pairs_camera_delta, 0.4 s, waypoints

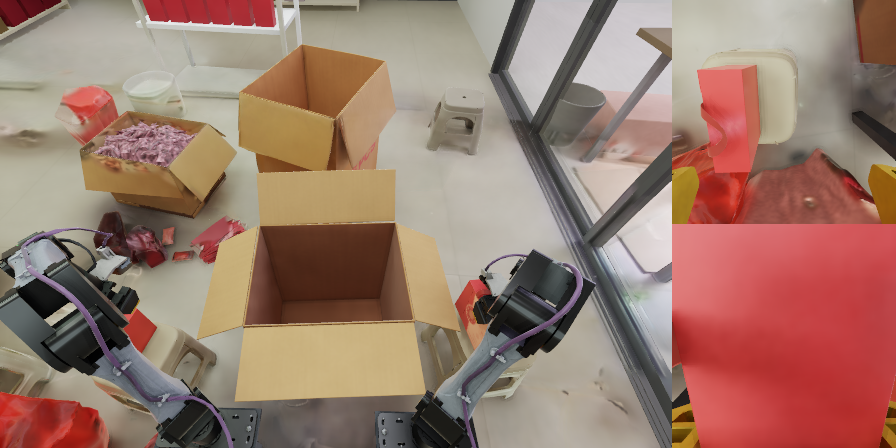R 424 253 886, -5 56 82, 99 -8 12, 56. L -541 190 787, 6 54 84, 97 16 -17, 92. Camera 815, -1 -64 -77

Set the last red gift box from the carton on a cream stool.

R: position x=+10 y=+13 z=+28 rotation rx=+1.4 ry=+2.3 rz=-0.1 grip=-5 | L: position x=-1 y=+0 z=+0 rotation rx=-0.1 ry=-0.1 rz=+0.3 grip=+1
